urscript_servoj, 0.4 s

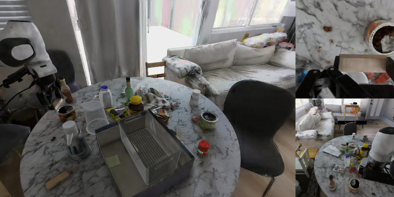R joints 6 -2 13 -142 -2 142 73, 445 152 153, 0 -1 -100, 79 61 -1, 75. Camera 222 -515 583, 68 46 -57, 57 -82 1
servoj([0.1086, -0.0272, 0.2266, -2.4816, -0.0345, 2.4803, 1.2674])
rq_move(37)

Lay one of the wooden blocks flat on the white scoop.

servoj([0.0857, -0.2043, 0.1309, -2.5835, 0.0232, 2.3993, 0.9537])
rq_move(154)
